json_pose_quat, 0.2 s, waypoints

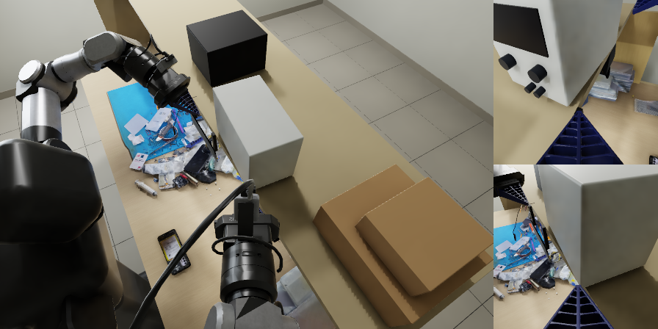R 402 -132 519, 45 84 -30, 88 -47 0, 0. L 410 175 500, 41 -86 -31, -90 -43 0, 0. Camera 261 -369 1060, 28 48 -83, 87 -49 1
{"right": {"position": [0.402, -0.132, 0.519], "rotation": [0.303, -0.692, -0.416, -0.507], "gripper": 0.000}, "left": {"position": [0.410, 0.175, 0.500], "rotation": [0.315, 0.683, -0.432, 0.497], "gripper": 0.000}}

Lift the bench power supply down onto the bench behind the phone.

{"right": {"position": [0.411, -0.130, 0.522], "rotation": [0.303, -0.691, -0.417, -0.507]}, "left": {"position": [0.422, 0.173, 0.495], "rotation": [0.321, 0.678, -0.441, 0.493]}}
